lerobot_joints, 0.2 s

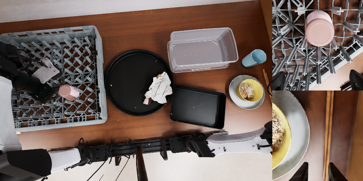R joints -69 118 92 -46 -7 -69, 188 -677 105, 23 -24 -94, 1 -97 25, 25. L joints 18 98 90 -82 0 61, 291 340 194, -1 0 -100, -70 -71 1, 77. Camera 143 3 778, 18 -2 -98, -11 -99 0
{"right_j1.pos": -68.9, "right_j2.pos": 117.6, "right_j3.pos": 92.4, "right_j4.pos": -46.4, "right_j5.pos": -7.1, "right_j6.pos": -69.3, "right_grip.pos": 27, "left_j1.pos": 17.7, "left_j2.pos": 98.1, "left_j3.pos": 89.6, "left_j4.pos": -82.2, "left_j5.pos": -0.3, "left_j6.pos": 60.8, "left_grip.pos": 82}

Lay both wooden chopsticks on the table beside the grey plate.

{"right_j1.pos": -69.1, "right_j2.pos": 115.3, "right_j3.pos": 92.9, "right_j4.pos": -46.1, "right_j5.pos": -6.8, "right_j6.pos": -69.1, "right_grip.pos": 28, "left_j1.pos": 17.7, "left_j2.pos": 98.1, "left_j3.pos": 89.6, "left_j4.pos": -82.2, "left_j5.pos": -0.3, "left_j6.pos": 60.8, "left_grip.pos": 82}
